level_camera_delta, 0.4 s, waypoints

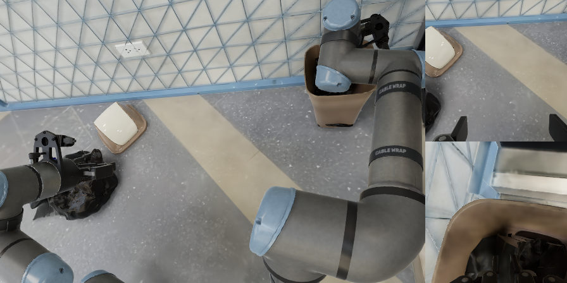R 187 814 618, 20 94 29, 12 27 -96, 15. L -500 622 287, 5 87 49, 99 1 -14, 87. Camera 1055, -26 86 43, 96 29 0

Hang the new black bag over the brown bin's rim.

R445507495501497497547
